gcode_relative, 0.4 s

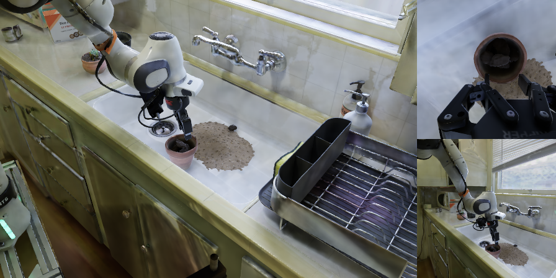R 578 26 139, 14 -6 -99, 22 97 -3, 53. Camera 91 -843 918, 43 64 -63, 83 -56 0

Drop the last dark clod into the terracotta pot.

G91 G1 X119.4 Y35.0 Z-34.5 A-0.2 B-8.1 C14.3 S52.5
